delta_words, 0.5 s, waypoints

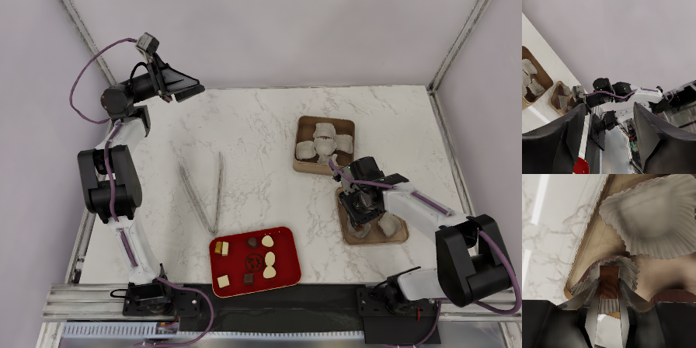R 239 936 376, -13 96 23, 88 1 47, 19. L -179 616 604, 95 -18 25, -3 -87 -50, 51. Camera 969, -3 87 49, 100 3 0

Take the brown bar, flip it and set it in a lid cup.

R right 1 down 6 near 2 tipaway 0 close 6 L right 0 tipaway 0 open 1
